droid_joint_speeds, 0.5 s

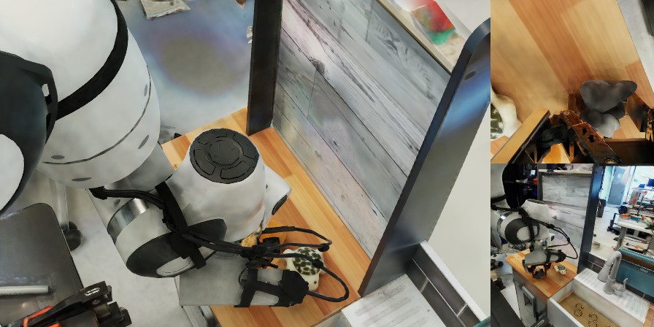R joints 15 54 2 -116 12 174 -61, 523 166 12, 4 8 -100, -91 41 0, 55. Camera 377 -191 859, 24 51 -83, 90 -43 0

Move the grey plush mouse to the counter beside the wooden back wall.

[0.01, -0.01, 0.00, -0.01, 0.00, 0.00, 0.01, 0.37]
